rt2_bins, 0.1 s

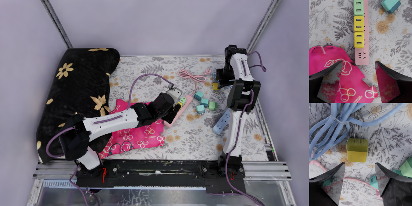R 484 -354 60, 6 -15 -99, -100 -3 -6, 57. L 251 -46 147, 60 -47 -64, -63 -78 -2, 61. Camera -181 3 952, 51 2 -86, 1 -100 -2

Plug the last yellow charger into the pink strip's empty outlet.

0 127 127 119 128 129 127 89 128 128 128 128 128 128 73
